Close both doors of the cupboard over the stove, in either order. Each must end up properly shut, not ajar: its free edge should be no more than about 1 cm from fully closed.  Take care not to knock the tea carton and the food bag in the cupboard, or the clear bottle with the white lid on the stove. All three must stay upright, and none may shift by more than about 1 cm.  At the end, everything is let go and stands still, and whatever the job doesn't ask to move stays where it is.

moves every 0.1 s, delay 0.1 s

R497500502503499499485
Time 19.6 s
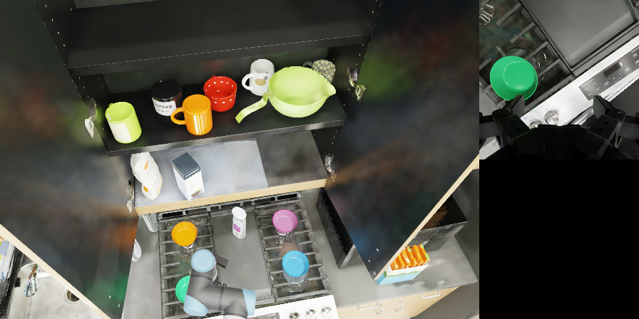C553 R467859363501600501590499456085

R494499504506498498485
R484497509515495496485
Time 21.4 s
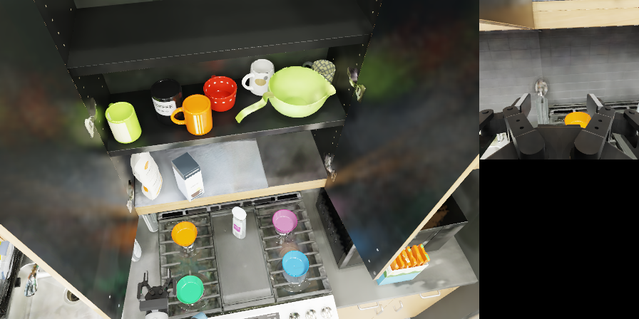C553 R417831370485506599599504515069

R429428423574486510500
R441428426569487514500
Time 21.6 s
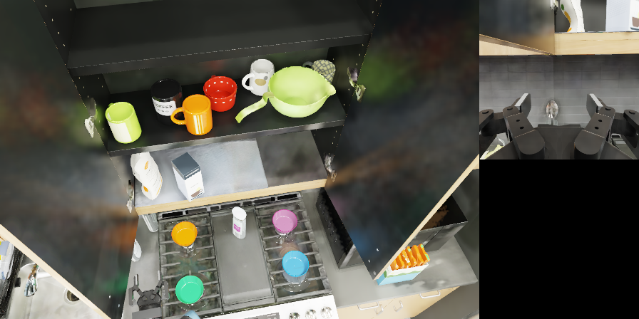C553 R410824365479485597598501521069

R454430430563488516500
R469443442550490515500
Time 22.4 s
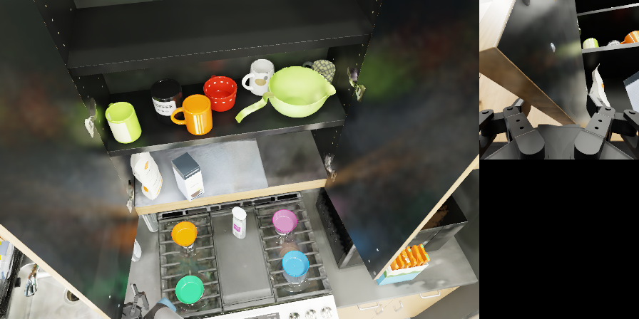C553 R397802346476428565594500535069

hold
hold
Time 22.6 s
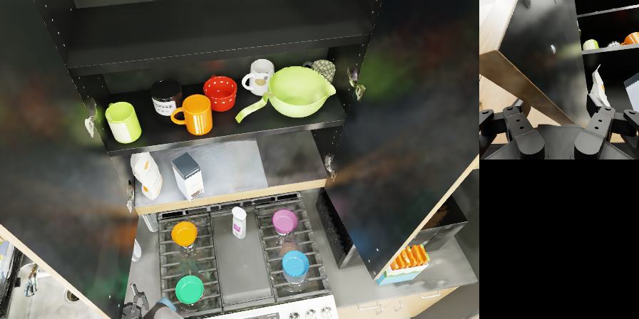C553 R397801345476427564594500535069

hold
R504500500500499501480
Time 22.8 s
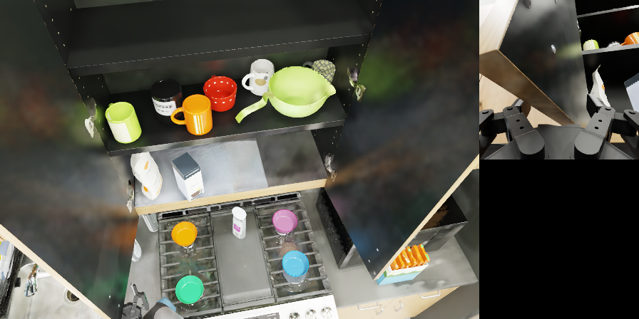C553 R397801345476427564593500536069

R509499499501498502480
R517498499502497503478
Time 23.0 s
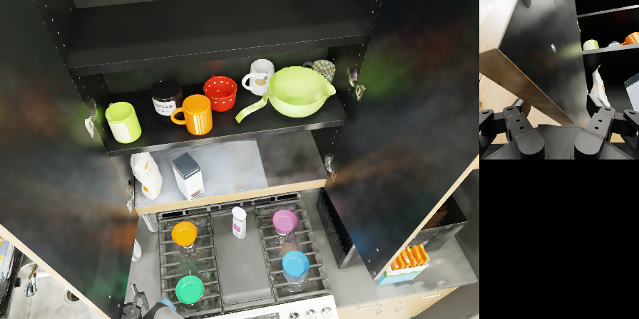C553 R397801345476427564593500536069

R523497498503496505490
R528497498503496506483
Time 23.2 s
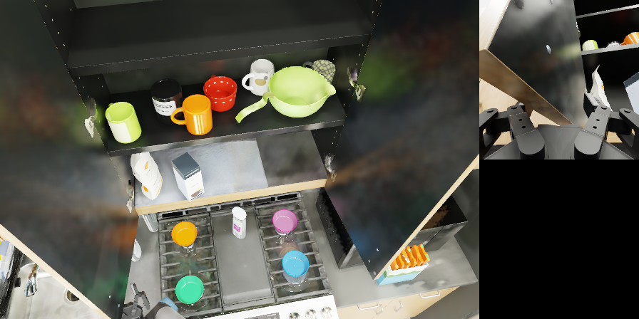C553 R398801345476426563593501537056

R532498498503495506500
R536498500502495507494
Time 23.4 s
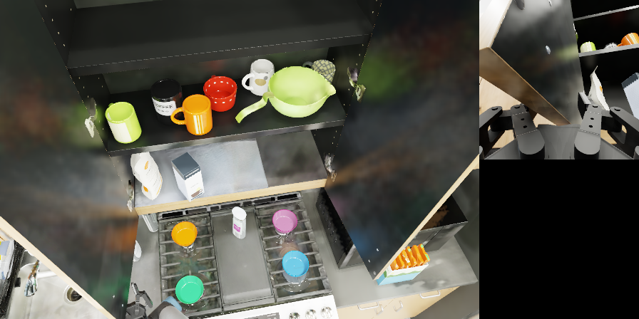C553 R401801346476425562592502538048

R539499501502494507500
R543499503501493508494
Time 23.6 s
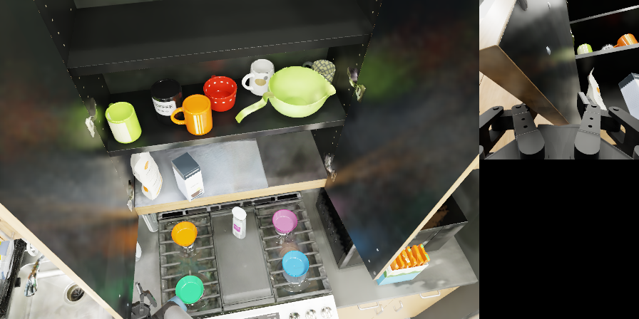C553 R405801346477424561591505540046

R546499505500492509494
R550498509499490511500
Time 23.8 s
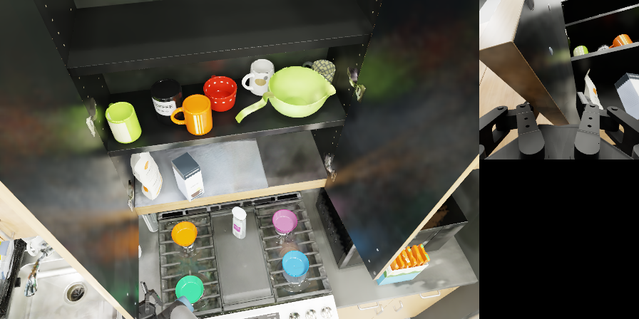C553 R410801346478423560590507543043

R552497512498489512500
R554496516498488514500
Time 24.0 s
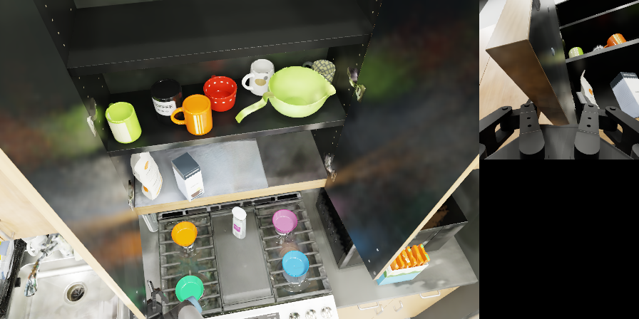C553 R416801348479422559588511546041

R556496520498487515500
R557495525497486517506
